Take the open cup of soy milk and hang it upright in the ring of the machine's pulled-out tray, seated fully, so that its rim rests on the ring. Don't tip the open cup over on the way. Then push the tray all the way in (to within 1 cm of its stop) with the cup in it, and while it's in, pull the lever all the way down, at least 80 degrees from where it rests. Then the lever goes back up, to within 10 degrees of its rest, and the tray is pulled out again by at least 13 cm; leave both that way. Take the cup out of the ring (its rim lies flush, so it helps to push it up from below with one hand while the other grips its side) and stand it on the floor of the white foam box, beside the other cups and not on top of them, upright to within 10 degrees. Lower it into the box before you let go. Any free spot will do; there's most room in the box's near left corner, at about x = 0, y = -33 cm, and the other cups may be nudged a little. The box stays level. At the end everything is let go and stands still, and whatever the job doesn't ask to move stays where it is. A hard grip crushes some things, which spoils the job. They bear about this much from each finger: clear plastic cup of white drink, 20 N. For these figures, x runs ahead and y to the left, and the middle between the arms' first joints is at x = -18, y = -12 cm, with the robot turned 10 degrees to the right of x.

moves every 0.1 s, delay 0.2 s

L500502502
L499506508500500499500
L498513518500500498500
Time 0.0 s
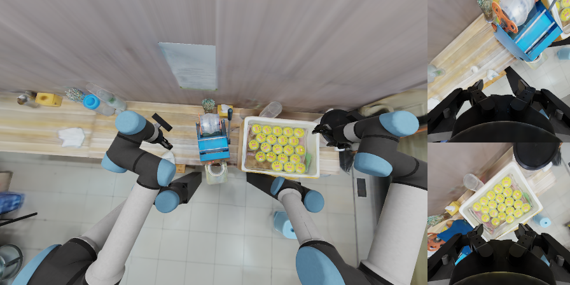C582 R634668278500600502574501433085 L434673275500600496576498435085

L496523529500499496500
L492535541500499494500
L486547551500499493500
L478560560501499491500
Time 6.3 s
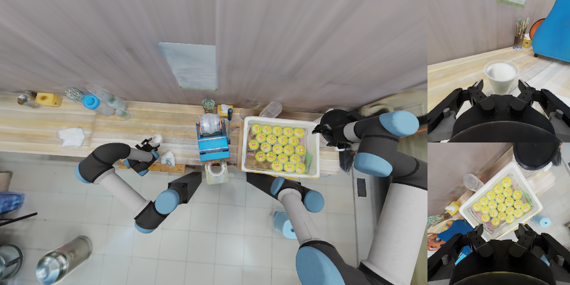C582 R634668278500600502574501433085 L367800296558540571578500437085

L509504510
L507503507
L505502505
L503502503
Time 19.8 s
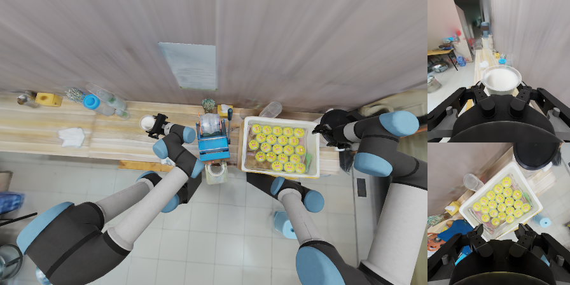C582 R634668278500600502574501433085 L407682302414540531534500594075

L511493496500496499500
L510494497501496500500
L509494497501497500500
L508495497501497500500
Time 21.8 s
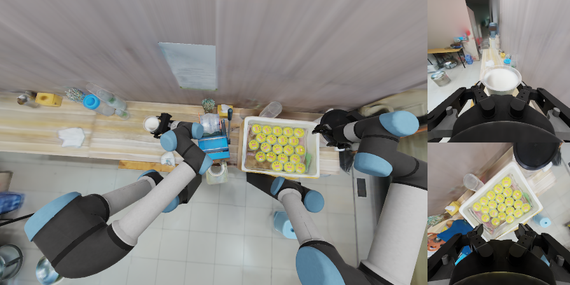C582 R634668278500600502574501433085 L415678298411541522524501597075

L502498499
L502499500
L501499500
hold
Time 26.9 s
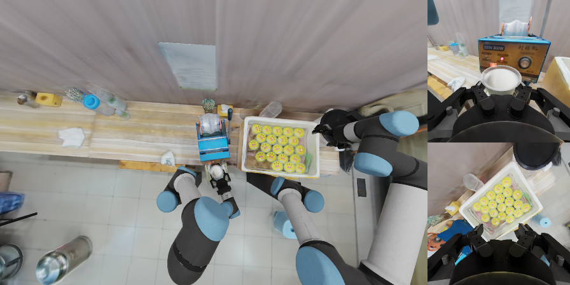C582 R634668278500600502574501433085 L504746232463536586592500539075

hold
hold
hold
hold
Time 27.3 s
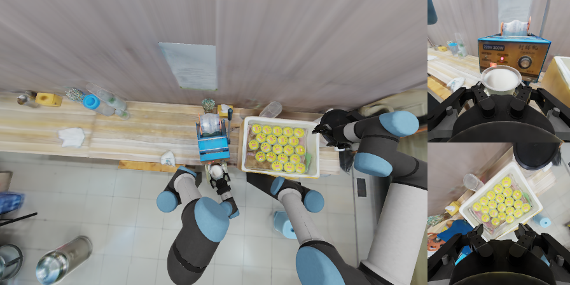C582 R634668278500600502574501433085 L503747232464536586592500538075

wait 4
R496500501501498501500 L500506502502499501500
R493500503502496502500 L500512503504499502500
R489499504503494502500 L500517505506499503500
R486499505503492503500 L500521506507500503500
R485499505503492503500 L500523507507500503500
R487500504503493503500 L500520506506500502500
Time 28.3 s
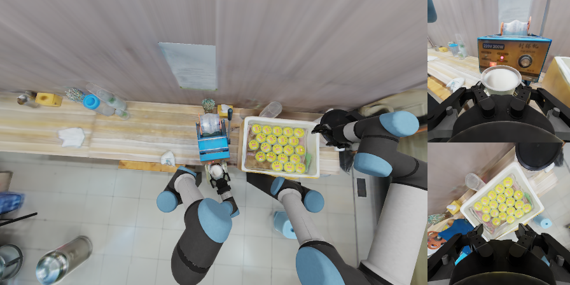C582 R633668278499600504576503435085 L503748232463534587592500539075

R486500504503493503500 L500521505506500502500
R486500504503492503500 L500521504505500502500
R485500504503492503500 L500523503505500502500
R484500505503491503500 L500524502505500502500
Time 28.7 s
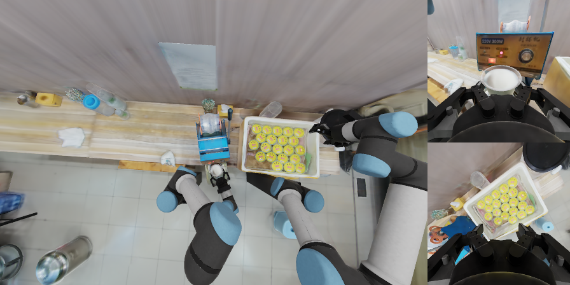C582 R630667280496600506579507440085 L503753234463528588592500539075

R484500505503491503500 L499525502505500502500
R486501504503493503500 L499521502504500502500
R486501504503493503500 L499522503503500501500
R486501504503493503500 L499522505
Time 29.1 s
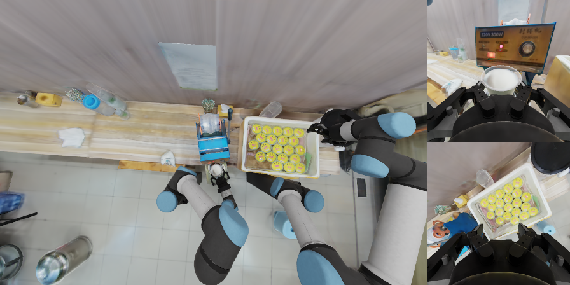C582 R626667281494599508583510445085 L503758234462524589592500539075

R486500504503493503500 L499523506
R486500504503492503500 L499524507
R485500504503492503500 L499525507
R486500504503492503500 L499524507
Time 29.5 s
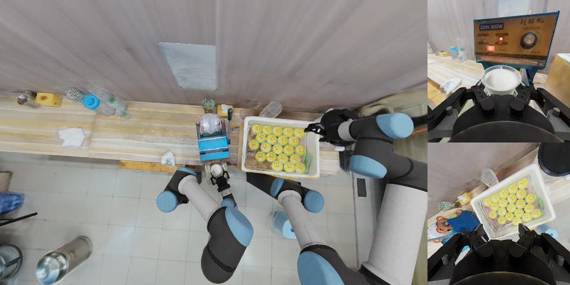C582 R623667282491599510586513450085 L503763235462522590592500539075

R484500505503491503500 L499519506
R482500505503490504500 L499513504
R481500505504490504500 L499508503
R481501506504490504500 L499505502
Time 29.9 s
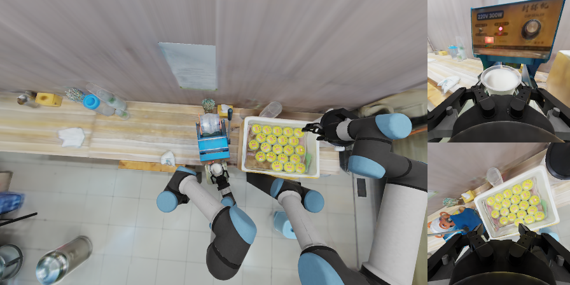C582 R620667283488598512589517457085 L503768236462522590592500539075

R482501505504491504500 L499503501
R483501505503491504500 L499502501
R486501504502492503500 L499501501
R487501504502493503500
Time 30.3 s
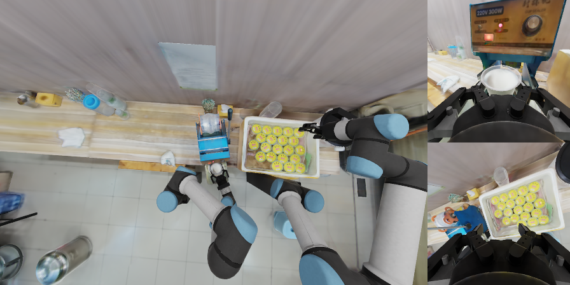C582 R616666285483598514591521464085 L503770237462522590592500539075

R488501504502494503500
R489501503502494502500
R490501503502495502500
R490501503502495502500
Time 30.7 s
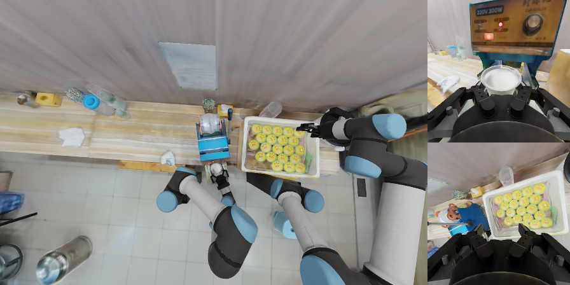C582 R613666286480597515593524470085 L503770237462522590592500539075

R491501502501495502500
R492501502501496502500
R492501502501496502500
R493501502501496502500
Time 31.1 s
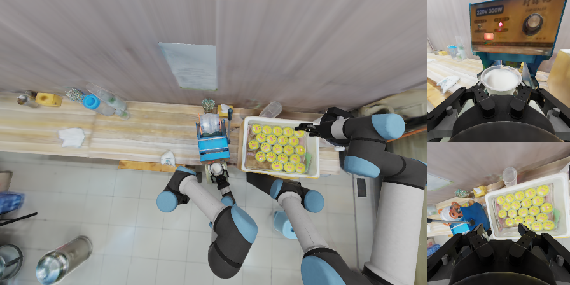C582 R611666286478596516593525474085 L503770237462522590592500539075

R494501502501497501500
R494501502501497501500
R495501501501497501500
R495502501
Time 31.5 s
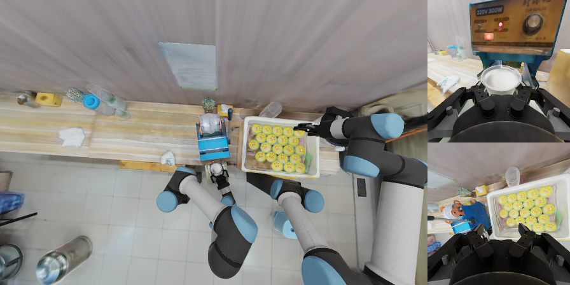C582 R609666287476596517594527477085 L503770237462522590592500539075

R495502501
R495502501501497501500
R495502501
R495502501501497501500
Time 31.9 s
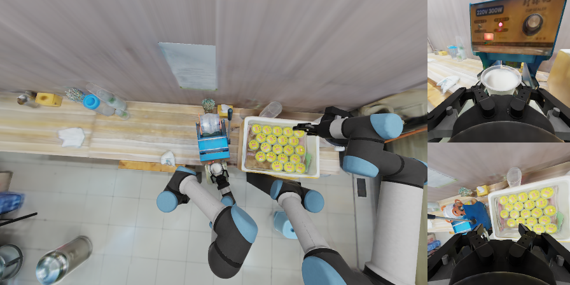C582 R608666287476595517594528479085 L503770237462522590592500539075

R495502501500497501500
R495502501
R495502501500498501500
R496501501
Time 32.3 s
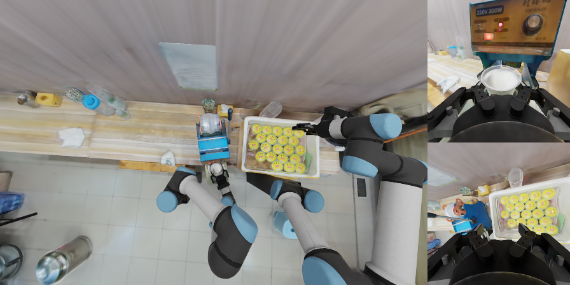C582 R607666288475595517594528482085 L503770237462522590592500539075

R497500501
R498500500
hold
hold
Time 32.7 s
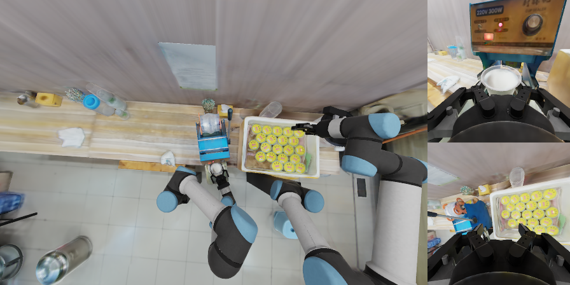C582 R606666288474595517594529483085 L503770237462522590592500539075

hold
R494500502501496502500 L500500500500500500510
R488500504503493503500 L500501500500500500510
R483499506504490504500 L500501500500500500510
R481499507504490504500 L500501500500500500510
R481500507504490504500 L502500494
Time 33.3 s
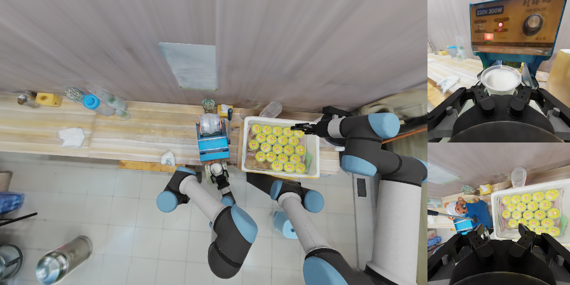C582 R605666288472595517594530486085 L503770237462522590592500539078

R481500506504490504500 L504500489
R481500506504490504500 L506500484
R481500506504490504500 L508500480
R483500506504490504500 L508500479
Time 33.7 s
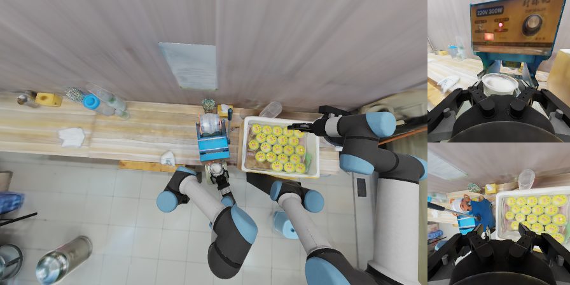C582 R600666290468593518594534495085 L503770236462522590592500539085

R484500505504491504500 L506499478499501502500
R485500505503491503500 L505497477499503504500
R486500505503492503500 L504496476498504506500
R486500505503492503500 L503495475497505507500
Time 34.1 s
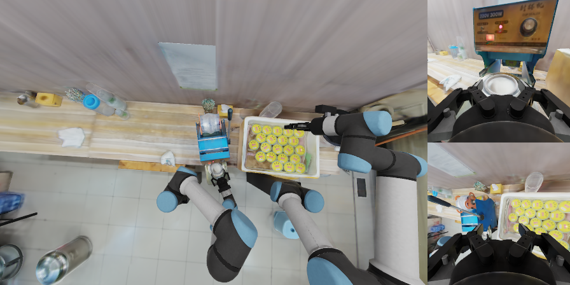C582 R596665291463591518593537504085 L505770231462522590592500539085

R486500505503492503500 L503495475497506508500
R486499505503492503500 L502494474496506508500
R489499504503494502500 L502496480497505506500
R487499505503493503500 L502496480497505508500
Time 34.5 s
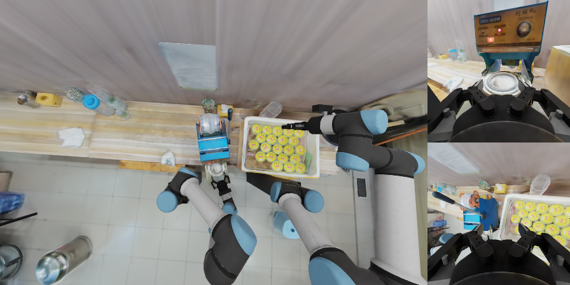C582 R593665292459590518591539511085 L505769226464521591593506535085

R484498506504491503500 L502497479497506510500
R481498507505489504500 L502497478497507513500
R481498508505489504500 L502498478497507513500
R479497508505489505500 L502499478497506514460
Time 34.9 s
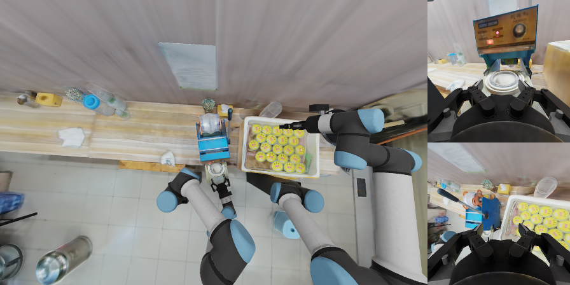C582 R590665293457588518590541517085 L505768222467521592594512531085

R479497508505488505500 L502500479497506515460
R478497509505488505500 L502500480497506515460
R479497508505488505500 L502501482498506515490
R479497508505488504500 L502501482498506515460
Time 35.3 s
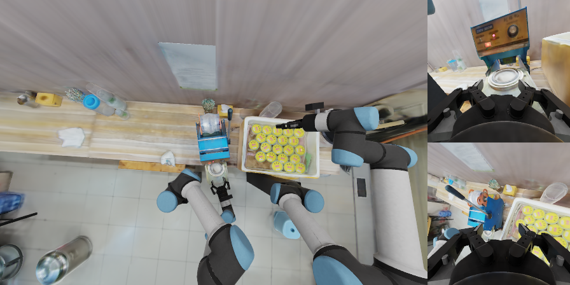C582 R584665295451586516586544528085 L506767216470520593593525525080

R478497509505488505500 L502502483498506516473
R478497509506488505500 L502502482498506516487
R479497508505489504500 L502502484498506515490
R479497508506488505500 L502502484498506515500
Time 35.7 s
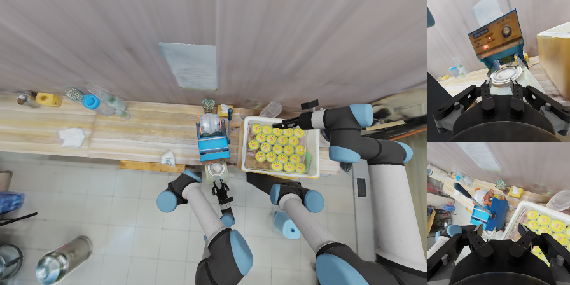C582 R579665297446583514580546538085 L506767212472518594591537520042

R478497508505488505500 L502503483498506516500
R478497509506487505500 L502503483498506516500
R479497508505488504500 L502503484498505515500
R479497509505488504500 L502503485499505516500
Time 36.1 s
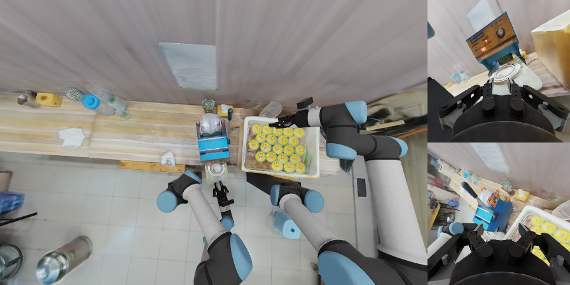C582 R574664298441580512574547548085 L507767208474517595586549515035

R479497509505488504500 L502504487499505516500
R478497509506488505500 L502504487499505517500
R479497508505488505500 L501504489499505516500
R479497508505488505500 L501505490499504516500
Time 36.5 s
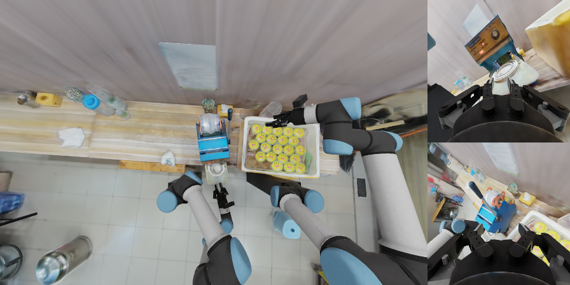C582 R569664300438578510568547556085 L507768205476515596580558511035

R478497508505488505500 L501506492499504516500
R478497508505488505500 L501507493499504517500
R479497508505489504500 L501507494499503516500
R479497508505488505500 L501507495500503516500
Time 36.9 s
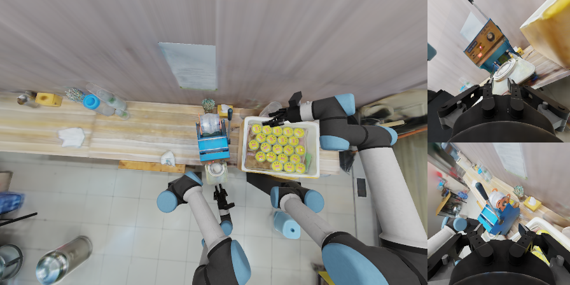C582 R563664302433574506559548566085 L507768203478513597571570507035

R478497508505488505500 L501507496500503516500
R478497508505487505500 L501508496500503517500
R479498508505488504500 L500508496500503516500
R479498508505488504500 L501508496500503516500
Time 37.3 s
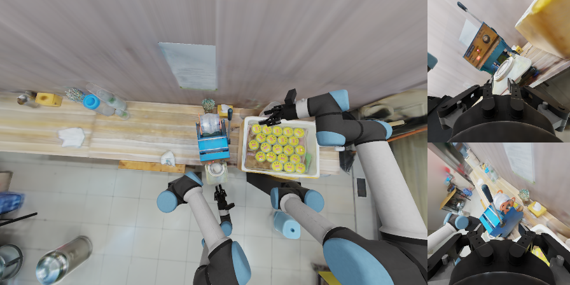C582 R559663303430572503551547572085 L507770202479511597563578505035

R478498508505488505500 L501508497500503517500
R478498508505488505500 L501508497500503517500
R479498508505488505500 L501508497500503516500
R479498508505488505500 L501508497500503516500
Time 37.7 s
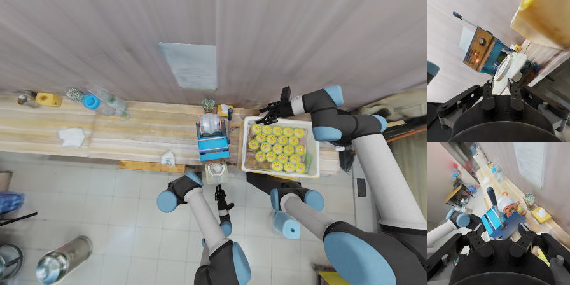C582 R553663305427569498540545580085 L508771201480508598550586504035

R479498508505488505500 L501508497500503516500
R479498508505488505500 L501508497500503517500
R479498507505489504500 L501508497500503516500
R480498507505489504500 L501508497500503515500
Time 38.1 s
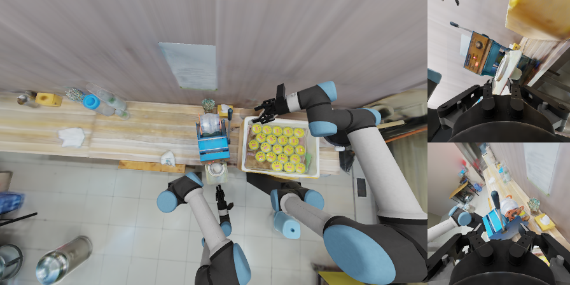C582 R548662307425566493530543585085 L508773200481505598538592503035

R482498506504490504500 L501507498500503514500
R483498506504491504500 L501507498500503513500
R485498506503491503500 L501506498500503512500
R486498505503492503500 L501506498500502511500
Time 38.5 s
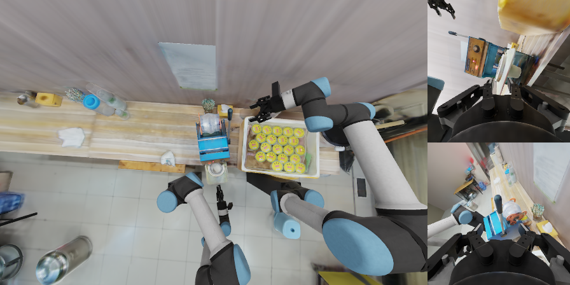C582 R543662308424564489521541589085 L508774200482503598528596502035

R488498505503493502500 L500505498500502510500
R490499504502494502500 L500505498500502508500
R491499504502495502500 L500504498500502507500
R492499504502495502500 L501504498500502507500
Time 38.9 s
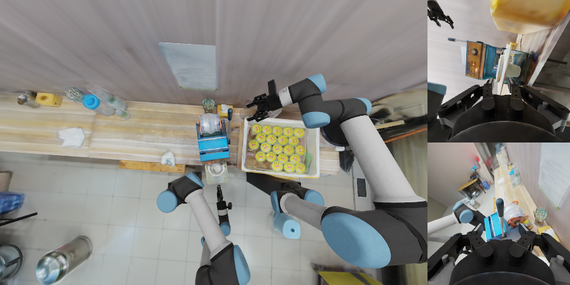C582 R539662310423562485513539591085 L508775199484502599518598501035

R492499504502496502500 L501504499500501506500
R493499503502496502500 L501504499500501506500
R493499503501496501500 L501504499500501505500
R494499503501497501500 L501504499500501505500
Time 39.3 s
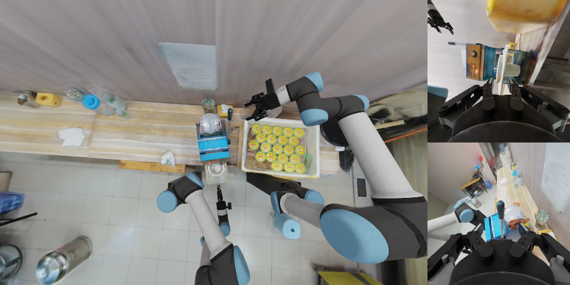C582 R537662310422561483509537592085 L508776199485501599512599501035

R494499503501497501500 L501503499500501505500
R495499502501497501500 L500503499500501504500
R496499502501497501500 L500503499500501504500
R496499502 L500503499500501503500
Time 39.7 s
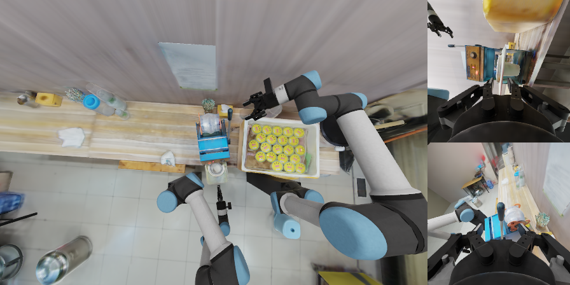C582 R536662311422560481506536593085 L508777199485501599508600500035

R496499502 L500503499500501503500
R496499502501498501500 L501503499500501503500
R496499502 L501503499500501503500
R496499502501498501500 L501502499
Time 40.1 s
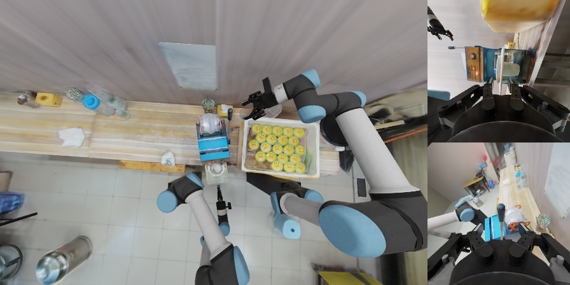C582 R535661311422560480503536593085 L508777199486500599505600500035

R496500502 L500502499500500503500
R496500502501498501500
R496500502501497501500 L500501500500500503500
R497499502
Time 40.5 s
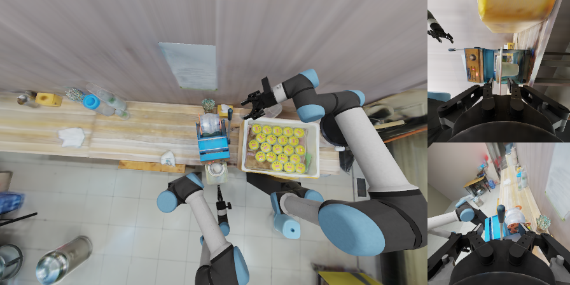C582 R534661311422559479502535594085 L508778199487500599502600500035

R498499502
R499499502
hold
hold
